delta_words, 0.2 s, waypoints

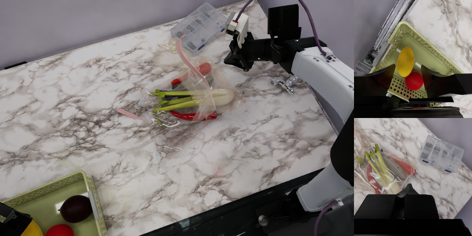R 151 609 402, -72 58 38, 43 -4 90, 0. L -435 647 -85, -45 86 26, 52 2 85, 80. Camera 743, -1 95 33, 100 1 0

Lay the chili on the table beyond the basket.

R left 5 down 6 near 10 tipnear 3 ccw 1 tipleft 1 L right 24 up 30 away 13 tipnear 2 ccw 2 tipright 3 open 1
